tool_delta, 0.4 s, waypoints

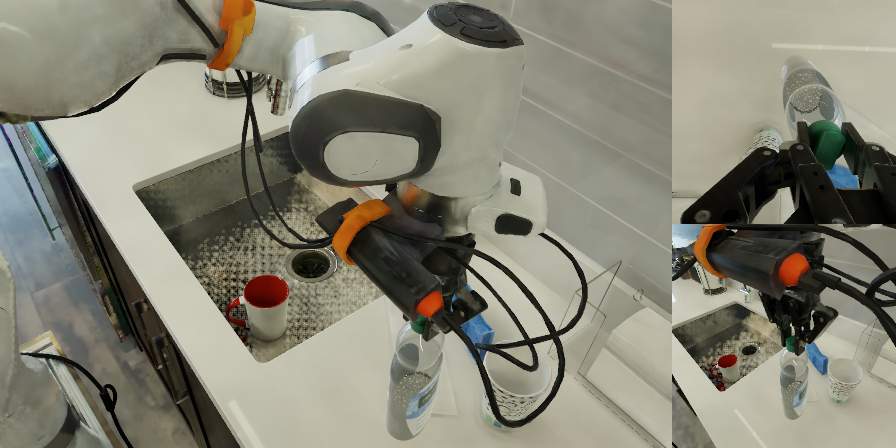R 96 521 400, 0 100 1, -59 -1 81, 29. Camera 798, 0 68 73, 100 0 0

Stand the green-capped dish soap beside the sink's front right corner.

R546606508500500500471
